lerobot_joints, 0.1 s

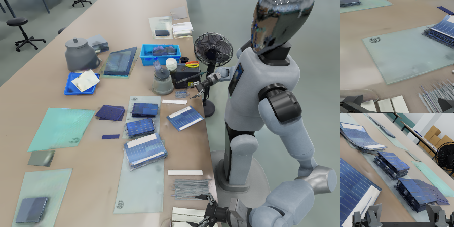R joints -112 70 63 114 -1 37 -38, 296 -298 97, 82 52 -24, 55 -57 61, 64. L joints 97 -69 -88 -115 -8 29 71, 300 451 109, 75 -30 -60, -38 -93 -1, 103. Camera 369 714 927, 4 -70 -71, -100 -5 0
{"right_j1.pos": -112.5, "right_j2.pos": 69.9, "right_j3.pos": 63.2, "right_j4.pos": 113.8, "right_j5.pos": -0.9, "right_j6.pos": 37.0, "right_j7.pos": -38.0, "right_grip.pos": 62, "left_j1.pos": 96.6, "left_j2.pos": -69.4, "left_j3.pos": -88.1, "left_j4.pos": -114.7, "left_j5.pos": -7.8, "left_j6.pos": 29.2, "left_j7.pos": 71.3, "left_grip.pos": 100}

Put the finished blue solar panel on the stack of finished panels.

{"right_j1.pos": -109.4, "right_j2.pos": 68.1, "right_j3.pos": 62.9, "right_j4.pos": 112.4, "right_j5.pos": -12.2, "right_j6.pos": 45.9, "right_j7.pos": -36.9, "right_grip.pos": 43, "left_j1.pos": 96.6, "left_j2.pos": -69.4, "left_j3.pos": -88.1, "left_j4.pos": -114.7, "left_j5.pos": -7.8, "left_j6.pos": 29.2, "left_j7.pos": 71.3, "left_grip.pos": 100}
